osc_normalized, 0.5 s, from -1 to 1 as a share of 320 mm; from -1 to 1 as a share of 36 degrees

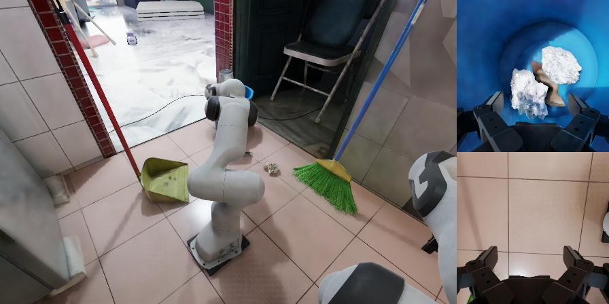R 338 -250 323, 4 -1 -100, -100 -4 -4, 85. L 513 894 108, 11 14 -98, 35 -93 -9, 84. Camera -304 -142 917, 48 59 -65, 78 -63 0

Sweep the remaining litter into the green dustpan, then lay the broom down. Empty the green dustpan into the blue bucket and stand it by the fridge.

[0.174, 0.153, 0.103, 0.018, -0.117, 0.534, -1.00, 0.015, -0.066, 0.428, 0.116, -0.096, 0.009, -0.97]
